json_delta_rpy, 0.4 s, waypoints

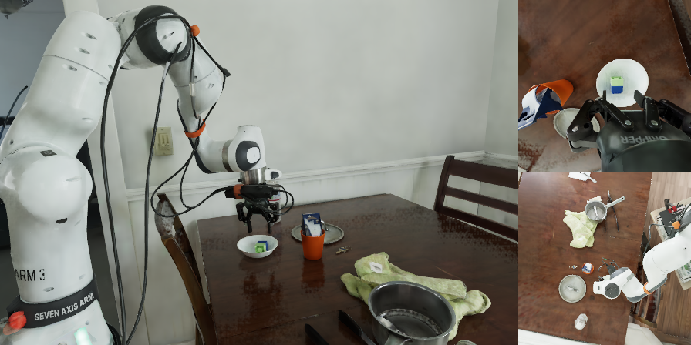R 582 77 77, 3 -5 -100, -43 90 -6, 63. Camera -102 -626 493, 69 69 -22, 70 -71 -5

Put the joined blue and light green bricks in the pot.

{"arm": {"position": {"x": -3.4, "y": -6.9, "z": -47.4}, "rotation": {"roll": 0.4, "pitch": 0.2, "yaw": 2.1}, "grip": 0.75}}
